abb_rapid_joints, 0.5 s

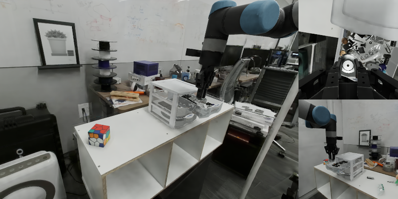R joints -198 -78 100 -110 -86 -27, 563 -28 193, -1 7 -100, 15 -99 -7, 24. Camera 288 477 375, 70 -60 -39, -63 -77 7
MoveAbsJ [-198.2,-78.1,99.7,-109.6,-86.4,-26.6], vmax, fine, tool0;
g_MoveTo 24.0;

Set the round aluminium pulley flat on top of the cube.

MoveAbsJ [-193.8,-76.1,90.3,-102.4,-87.4,-38.9], vmax, fine, tool0;
g_MoveTo 0.0;
